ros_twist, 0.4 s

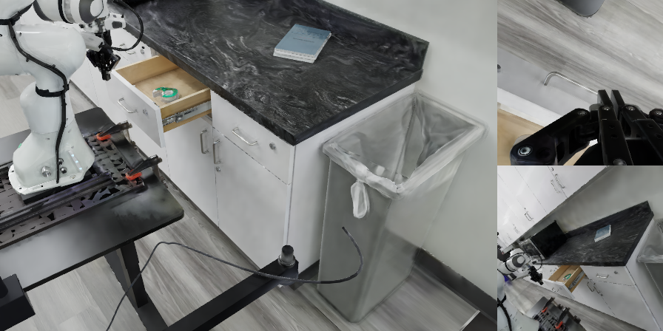R 255 338 3, -4 1 -100, -52 86 3, 7. Camera -127 -1060 762, 43 63 -65, 82 -57 0

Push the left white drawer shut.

twist: {linear: {x: -0.003, y: -0.002, z: -0.240}, angular: {x: 0.00, y: -0.05, z: -0.03}}
gripper: {position: 0.008}
